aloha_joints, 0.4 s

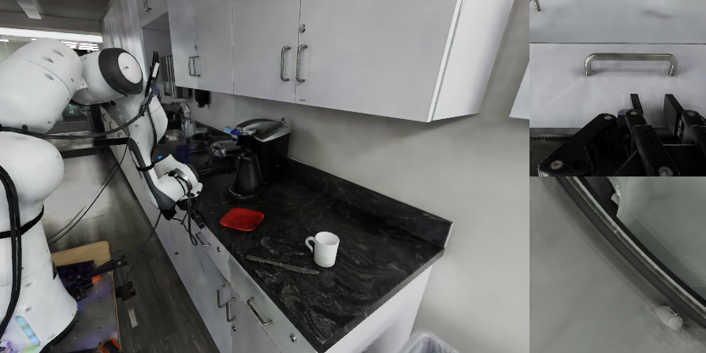R joints 54 53 -18 -111 -59 180 102, 469 393 -62, 37 3 -93, -5 100 1, 28. Camera 178 -562 545, 51 78 -37, 84 -54 2
[0.950, 0.922, -0.313, -1.937, -1.038, 3.134, 1.785, 0.32]

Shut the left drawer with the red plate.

[1.114, 0.890, -0.452, -2.045, -1.103, 3.209, 1.931, 0.32]
